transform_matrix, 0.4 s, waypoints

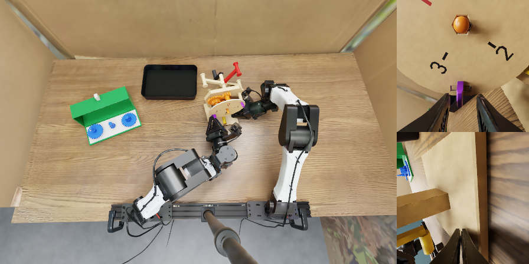R 413 -126 24, -8 82 -57, 1 -57 -82, 0. L 349 -24 124, 98 20 -1, 10 -51 -86, 29. Camera 33 34 893, 33 1 -94, -1 -100 -1
right matrix: 0.997 0.007 -0.077 0.413 0.067 -0.567 0.821 -0.126 -0.038 -0.824 -0.566 0.024; gripper: 0.000
left matrix: 0.177 0.095 0.980 0.349 -0.837 -0.508 0.201 -0.024 0.517 -0.856 -0.010 0.124; gripper: 0.029

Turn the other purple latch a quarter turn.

right matrix: 0.994 0.001 -0.109 0.406 0.084 -0.642 0.762 -0.138 -0.069 -0.767 -0.638 -0.003
left matrix: 0.165 0.092 0.982 0.354 -0.851 -0.490 0.189 -0.027 0.498 -0.867 -0.003 0.128; gripper: 0.017
